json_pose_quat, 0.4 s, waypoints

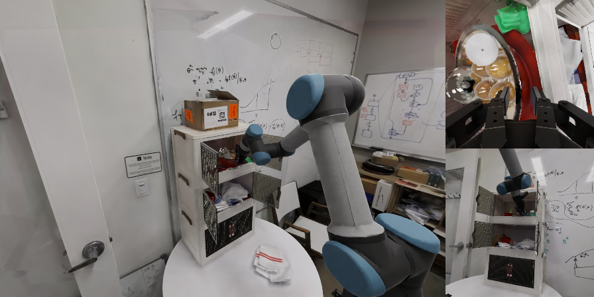R 750 -25 622, 64 -12 -76, -75 14 -65, 30. Camera -73 581 1016, 82 -49 -30, -52 -85 -1
{"arm": {"position": [0.750, -0.025, 0.622], "rotation": [0.222, -0.598, 0.723, -0.266], "gripper": 0.030}}

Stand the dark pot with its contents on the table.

{"arm": {"position": [0.754, -0.027, 0.620], "rotation": [0.223, -0.598, 0.722, -0.268]}}
